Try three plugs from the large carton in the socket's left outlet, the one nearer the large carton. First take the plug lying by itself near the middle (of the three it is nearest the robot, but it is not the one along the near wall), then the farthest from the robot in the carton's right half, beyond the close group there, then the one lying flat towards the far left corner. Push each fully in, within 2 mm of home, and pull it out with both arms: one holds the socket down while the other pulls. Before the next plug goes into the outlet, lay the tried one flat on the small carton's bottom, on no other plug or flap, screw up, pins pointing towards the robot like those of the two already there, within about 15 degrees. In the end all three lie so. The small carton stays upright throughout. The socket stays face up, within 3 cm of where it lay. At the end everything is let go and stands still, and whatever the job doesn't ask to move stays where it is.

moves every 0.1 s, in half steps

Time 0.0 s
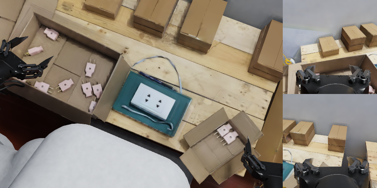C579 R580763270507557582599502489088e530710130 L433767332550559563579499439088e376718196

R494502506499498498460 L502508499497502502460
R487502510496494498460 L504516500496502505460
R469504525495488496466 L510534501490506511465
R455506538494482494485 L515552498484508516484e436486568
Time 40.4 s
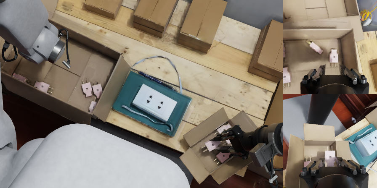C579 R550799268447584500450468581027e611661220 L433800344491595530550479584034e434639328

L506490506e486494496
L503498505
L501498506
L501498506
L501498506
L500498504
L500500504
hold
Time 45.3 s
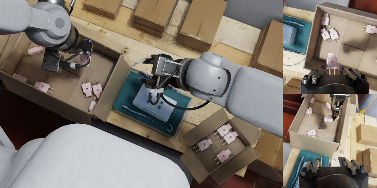C579 R500774317453584525520482596042e600664254 L460783330513599508402512517028e388643318

R496500505 L559498482479424484490
L560498483478424487490e493546516
Re494484506 L557500478475424489490
Re492482507 L559500482475424489490
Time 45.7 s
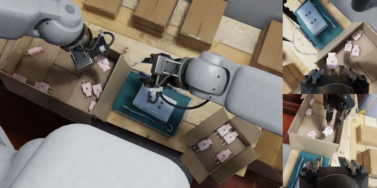C579 R499774317452584525520483596042e600664255 L473783325520598500414518452028e387652321

L559500482473424490490
L559498482473426493490
L560498483471426494490
L555498484474434495490
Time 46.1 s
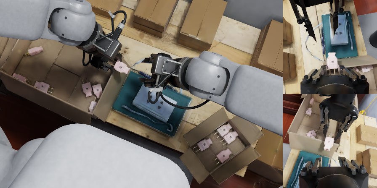C579 R499774317453584525520482596042e599663255 L485782321527596492453506412028e388661324

Re492482507 L546500487477442497490e517524513
Re491480508 L532500491483460498490e522500513
L520502498491476501490
L506502503498488501490
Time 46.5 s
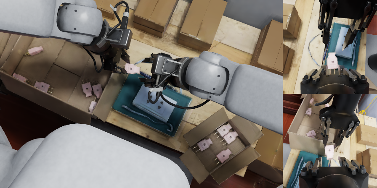C579 R499774318453584525520482596042e598661256 L491782319531595490478496403028e390663326

Le506492503
Le508490502
hold
hold
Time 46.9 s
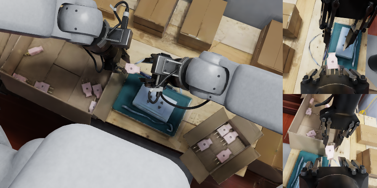C579 R499774317453584525520483596042e598661256 L491782319531595490479496402028e391663326

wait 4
R496504500
R492508502500498500500
R482520506502496499500
R478528510
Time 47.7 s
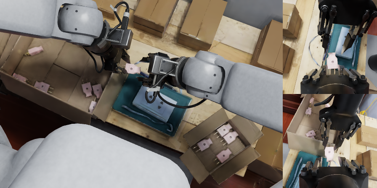C579 R497777319453584525519481596042e597662259 L491782319531595490479497402028e391662326

R479530508500496500500
R483526510
R490518506
R493510504
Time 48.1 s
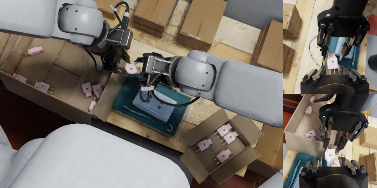C579 R494781320452584525517482597042e594665263 L491782319531595490479497402028e391662326

R495504503500500500460
R497502502500500500460
R497500499500500500469
R500500500500500500474
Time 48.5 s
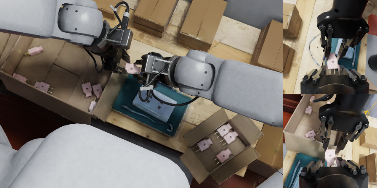C579 R493782320452584525517482597026e594666264 L491782319531595490479497402028e391662326

R500500500500500500474
R500500500500500500474
L500500500500500500518
L500498500500500500518
L500498500500500500516e513478502
L500498500500500500506e513480502
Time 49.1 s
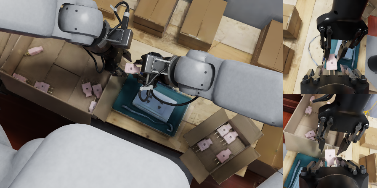C579 R493782320452584525517482597026e594666264 L492782319531595490479496402044e392661326

R503500498 L493498504
R509500495 L493494504
R514502489508486498490 L486486504e508456493
R520502486517474497490 L481478507e506442487
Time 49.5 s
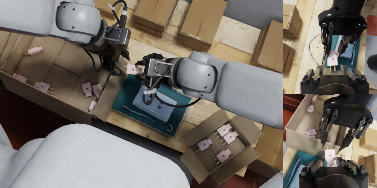C579 R495782319451584525510477597026e594665263 L490780320531595490479496402045e392657325

R521504481528458493490 L480480505499502498500
R517504478538446489490 L487484498
R512504477544438488490 L497500488498502492500e507474496
R513506478547434486490e510492485 L510512478496506489500e518478503
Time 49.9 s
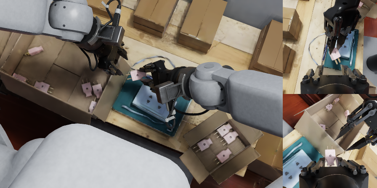C579 R497782316447580528475453585026e595661261 L489778319534593488477497403045e391652323

R514508476549434485490e510498482 L507524473495508491500
R512506477550436487490 L513526471496506489500
R511506475551436484490 L514528469496506489500
R513506478553438483490 L513528467494506490500
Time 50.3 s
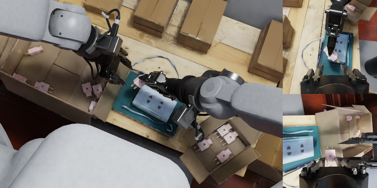C579 R500783311441574532433433532026e597659258 L492783312541589483470496405045e393655325

R510506478554438482490e507500491 L514528469493506488500
R510508478556438481490e508504490 L515528475495506487500
R510506478557442483490 L513530483496506489500
R512508477557444483490 L514530485496506489500
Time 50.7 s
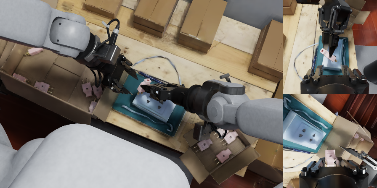C579 R502784307435568534424442471026e597659258 L496788306548584477464496407045e395661327

R512506477559444482490 L516530491496506489500
R511508480561444481490 L515530494496506489500
R512510481560448479490 L514528496496506486500
R515510482560450479490e508514493 L513528495496504486500
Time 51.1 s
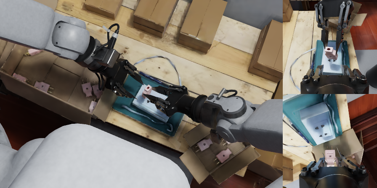C579 R503785303430562536440478423026e595658260 L499793304555579472459497409045e397667329

R511514484545462483490e520528479 L513530495496504489500
R512520493533476490490 L518528494496506489500
R502520496520486495490 L516526495497504488500
R506526499507496496490e518536483 L511524496498504489500
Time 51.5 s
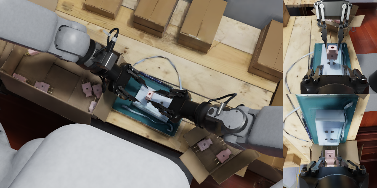C579 R505789301428559537454500411026e597664258 L503798302561573468455499411045e399673331

R500518500e521532473 L506518499499502494500
R502510503 L506510503498500497500
L505504504
L502500503
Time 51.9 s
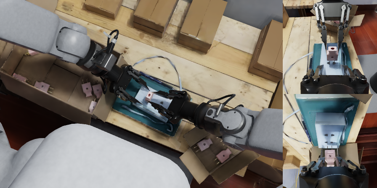C579 R505791301429559537454500411026e600667255 L503800302562571467454499411045e400676331

hold
hold
hold
hold
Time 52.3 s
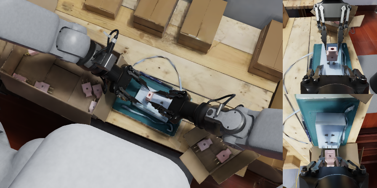C579 R505791301429559538454500411026e600667255 L504800302562571467454499411045e401675331

hold
hold
R500502500 L501502502500502500500
R502504499501502502490 L502504499500504500500
R502508499501504502490e514522480 L503508498
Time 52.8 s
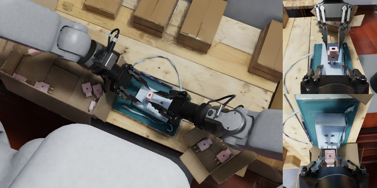C579 R505792301429559538453500412026e600668255 L504800302562571467453499412045e402675332

R502510499e516526476 L502510496500504500500
R500510500 L501508495
R498510501 L501506497
R500514500
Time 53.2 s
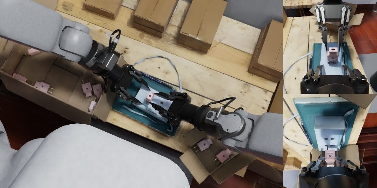C579 R505794301429559539452500412026e602672252 L504802302561571466452499412045e403676332

R498516501e507524489
R500518500e510528485
R503520501 Le511494503
R500516500 Le512492505
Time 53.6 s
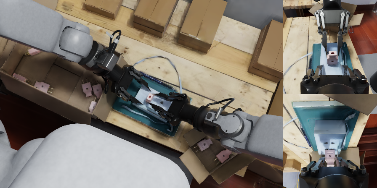C579 R505797301429558539452500412026e603676251 L504802302561571465452499413045e404676332

R502514499
R500506500e506512490
R500502500e508510486
hold
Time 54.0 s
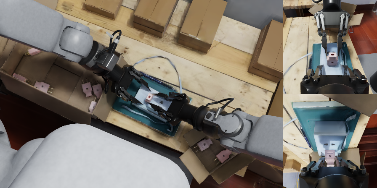C579 R505798301429558539452500412026e604678249 L504802302561571465452499413045e404676332

hold
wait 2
L500502500
L500506500
R502500499 L500506500
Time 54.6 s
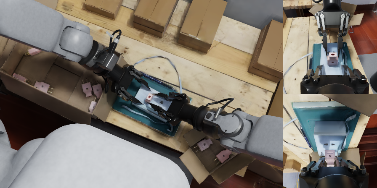C579 R505798301429558539452500412026e604678249 L505802302562571465452499413045e405675333

L500506500
R500492500 L497506499
R500486500e509498483 L497506499
R498474501e512492477 L497506499
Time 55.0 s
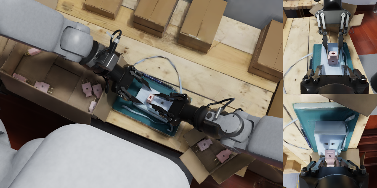C579 R506797300429559539452500412026e605677247 L505802302562571466452500412045e405675333

R495466503 L496506500
R492454502 L492498502
R492448502 L488490503
R503450494491504505490 L477466509
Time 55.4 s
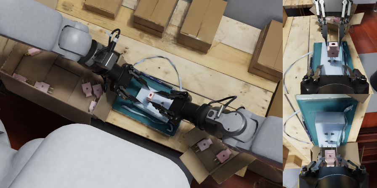C579 R506789300429559539451498413026e607672242 L503801303561572466452499412045e403674332

R514454485482508506490 L474442511e462454483
R535470473465520507490 L468422521
R545480462448528510490 L460412523
R558490452439534510490 L461416525
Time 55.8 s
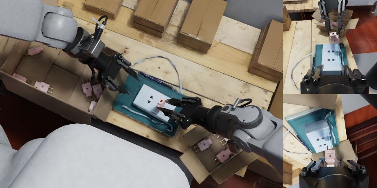C579 R514785293432567530438470427026e609665233 L495787307561572466452499412045e393664327

R564492451437540507490e515480426 L466424520
R569498448435544504490e512486426 L478444513
R564494451437544503490 L488462507
R568496453439546499490 L496480500
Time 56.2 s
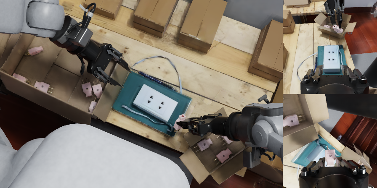C579 R528785281438577515423442473027e611661221 L490778310561572466452499412045e385658321

R573500455439550494490 L501490497
R572502453439550492490 L502494496
R570504454443550490490 L501494495
R564514460445554486490 L502494496
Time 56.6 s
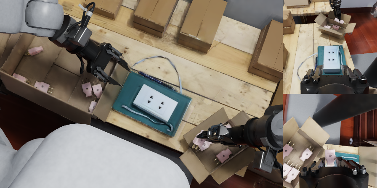C579 R542786270445584500420448531027e610656217 L490778310561571466452499412045e384658321

R559524463445554481490 L502496496
R549536469446552479490e476456589
R546546475451552476490e470468603
R536548479462540478490
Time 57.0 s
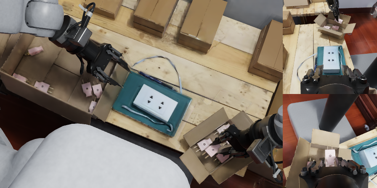C579 R551793264455588487436478573027e606650231 L490777310561571466452499412045e384658320

R527544482470530485490
R517530493483516491490
R512520500494506494490
R505510504
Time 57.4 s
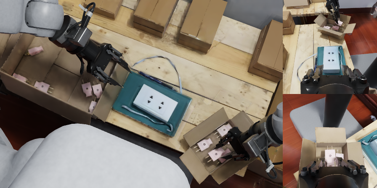C579 R553799262458589482443490582027e605652238 L490777310561571466452499412045e384658320

R500504504
R501502506
R501500506
R501500506
R501500506
R500500504
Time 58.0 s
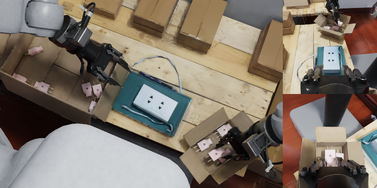C579 R553799262458589482443490582027e605652239 L490777310561571466452499412045e384658320

hold
hold
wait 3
R497506499
R497514499498498497490
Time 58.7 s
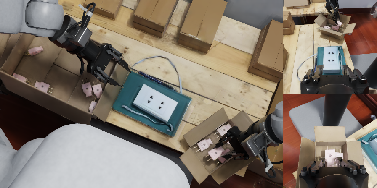C579 R553799262458589482443490582027e605652239 L490777310561571466452499412045e384658320

R492530495494498494490
R491542493493498492490
R492544491493500492490
R493540492494500494490
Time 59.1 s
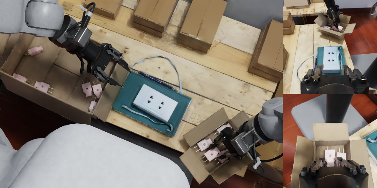C579 R551807262463590478442496581027e602657247 L490777310561571466452499412045e384658320

R494532494
R497526495
R498518497e506520499
R499512498e505516497
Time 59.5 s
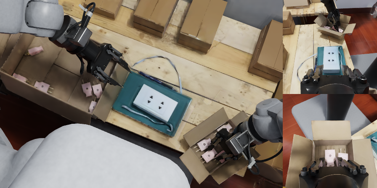C579 R550812261464590477442497581027e602661250 L490777310561571466452499412045e384658320

R502508499500500500514
R503506498500500500505
hold
hold
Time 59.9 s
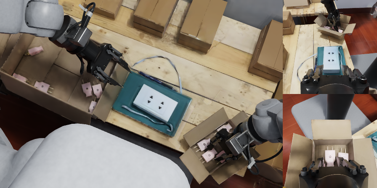C579 R550813261464591477441497581032e602662250 L490777310561571466452499412045e384658320

hold
hold
R502496499
R503490501
R508470505
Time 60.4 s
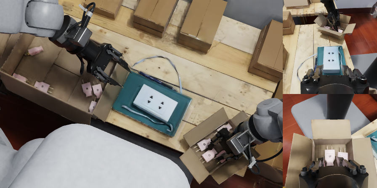C579 R551812261464591478442497581032e602661249 L490777310561571466452499412045e384658320

R511452507
R504430519500504500500
R494416525501508502500
R473410537504514502500e506450448
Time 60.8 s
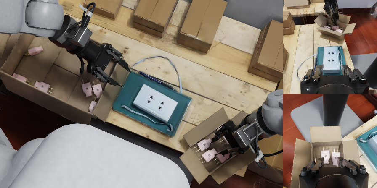C579 R551797266463590479446497584032e602651243 L490777310561571466452499412045e384658320

R457410546504518502500e507460449
R448420549505518504500
R450430546505518504500
R467452526502512503500
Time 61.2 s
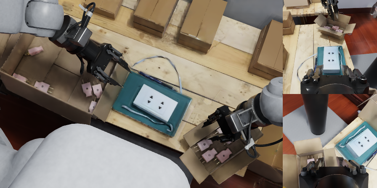C579 R542782275458590487457493590032e603644236 L490777310561571466452499412045e384658320

R478470518501506502500
R492488507
R497496502
hold
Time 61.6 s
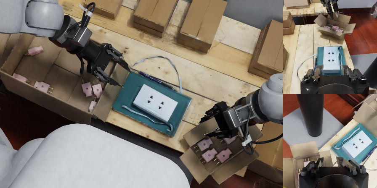C579 R540779277457590488459492591032e602643235 L490777310561571466452499412045e384658320

hold
hold
hold
hold
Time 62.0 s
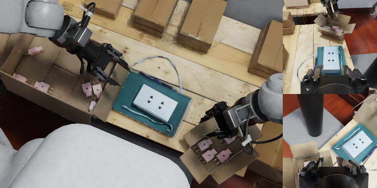C579 R540779277457590488459493591032e602642235 L490777310561571466452499412045e384658320

hold
hold
hold
hold
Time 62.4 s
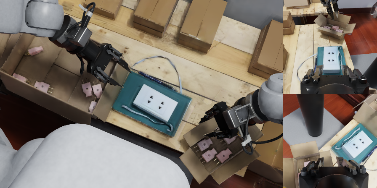C579 R540779277457590488459493591032e602642235 L490777310561571466452499412045e384658320

hold
hold
hold
hold
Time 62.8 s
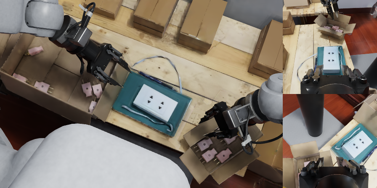C579 R540779277457590488459493591032e602642235 L490777310561571466452499412045e384658320

done
